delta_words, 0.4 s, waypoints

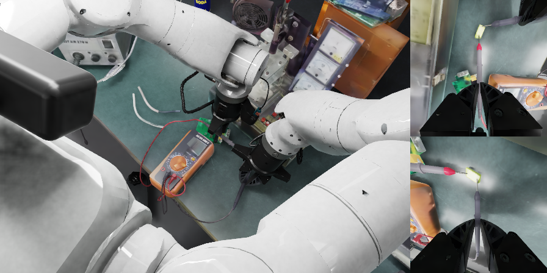R 99 821 313, -34 92 -16, 87 25 -43, 10. L 37 809 450, -13 99 -10, -49 -15 -86, 10. Camera 860, 0 88 48, 100 0 0

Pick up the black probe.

R up 7 near 1 tipaway 0 close 10 L left 1 up 15 tipright 1 close 10
